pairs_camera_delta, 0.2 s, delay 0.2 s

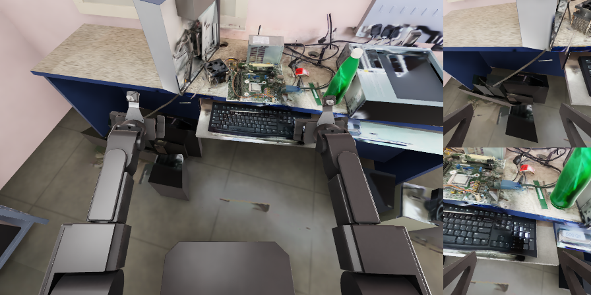R 299 -82 639, 10 -45 89, 99 -3 -12, 99. L -249 -96 630, -9 -49 87, 99 7 14, 100. Base. Camera 603, 0 -50 -87

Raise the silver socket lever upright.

R: position x=+0 y=+0 z=+0 rotation rx=+0.1 ry=+0.0 rz=+0.0 | L: grip=-1 | base forward=+17 left=-8 turn_left=+1.4
